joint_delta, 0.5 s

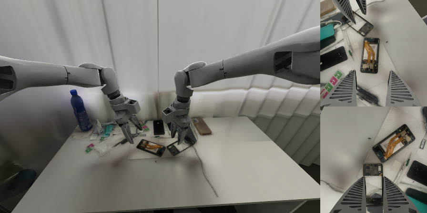R joints 34 -28 -120 -91 27 -24 62, 383 -77 78, -1 5 -100, 88 48 2, 47. L joints -28 46 113 -83 -29 6 -66, 404 139 94, -5 -31 -95, -93 36 -7, 90. Base. Camera -114 22 588, 85 -2 -52, -2 -100 0

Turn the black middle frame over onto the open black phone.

R513540466514514493489541 L500500500500500500500501 B500500500
